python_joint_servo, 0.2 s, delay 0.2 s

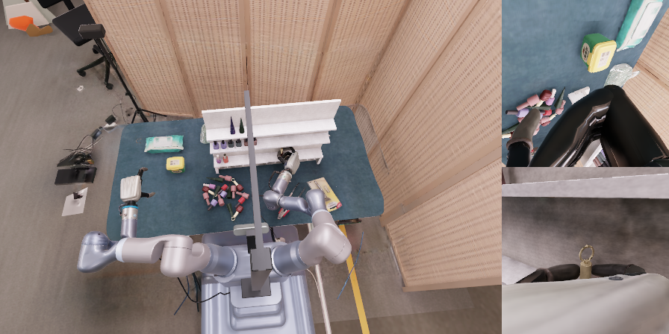R joints 56 -122 36 -56 -22 88 11, 541 -161 135, 84 55 0, 55 -84 0, 11, tips -9 96 109, -30 111 138, -36 77 107, -45 70 82, -59 66 69. L joints -8 -63 -6 -89 80 85 -1, 357 453 216, 57 -45 -69, 81 22 54, 98, tips 2 68 139, 12 151 147, 21 79 91, 37 76 80, 50 77 62. Camera -143 14 1289, 46 -1 -89, -4 -100 0
right.servo_j([0.978, -2.121, 0.636, -0.979, -0.378, 1.544, 0.189])
right.gripper.move(0.011)
right.move_thumb(-0.009, 0.096, 0.109)
right.move_index(-0.030, 0.111, 0.138)
right.move_middle(-0.036, 0.077, 0.107)
right.move_ring(-0.045, 0.070, 0.082)
right.move_little(-0.059, 0.066, 0.069)
left.servo_j([-0.148, -1.098, -0.101, -1.550, 1.388, 1.483, -0.022])
left.gripper.move(0.098)
left.move_thumb(0.002, 0.068, 0.139)
left.move_index(0.012, 0.151, 0.147)
left.move_middle(0.021, 0.079, 0.091)
left.move_ring(0.037, 0.076, 0.080)
left.move_little(0.050, 0.077, 0.062)

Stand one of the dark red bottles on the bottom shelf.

right.servo_j([0.983, -2.129, 0.638, -0.971, -0.378, 1.540, 0.191])
right.gripper.move(0.000)
